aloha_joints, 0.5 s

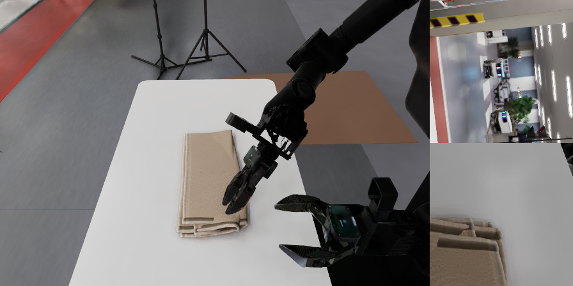R joints -37 -18 65 -94 -92 14 -49, 478 131 74, 57 45 -69, 13 -87 -47, 45. L joints 37 0 6 -116 -1 -18 -7, 401 250 174, 100 -5 3, -5 -100 -9, 95. Camera 497 613 707, 1 -75 -66, -100 -1 -1
[0.640, 0.004, 0.110, -2.032, -0.012, -0.306, -0.130, 1.00, -0.646, -0.306, 1.130, -1.642, -1.602, 0.243, -0.853, 0.47]

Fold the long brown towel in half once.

[0.640, 0.004, 0.110, -2.032, -0.012, -0.306, -0.130, 1.00, -0.654, -0.419, 1.068, -1.858, -1.690, 0.282, -0.970, 0.48]
